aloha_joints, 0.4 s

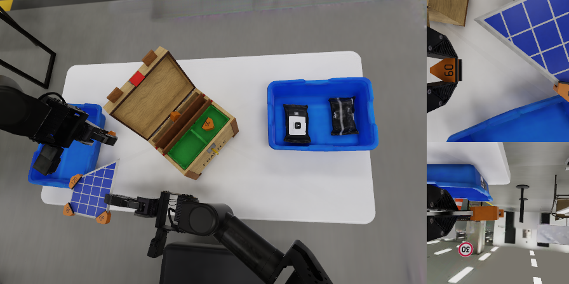R joints -26 -18 63 -87 74 -27 -9, 282 238 161, 10 99 -7, -6 8 100, 5. L joints 75 137 68 -83 -56 -66 -31, 468 263 176, 11 6 -99, 45 89 10, 32. Camera 296 -199 855, 23 18 -96, 6 -98 -17
[1.306, 2.388, 1.179, -1.453, -0.974, -1.159, -0.546, 0.31, -0.450, -0.318, 1.097, -1.510, 1.299, -0.467, -0.153, 0.05]

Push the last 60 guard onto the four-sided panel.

[1.317, 2.372, 1.228, -1.620, -0.981, -1.142, -0.485, 0.01, -0.459, -0.324, 1.109, -1.510, 1.296, -0.462, -0.157, 0.00]
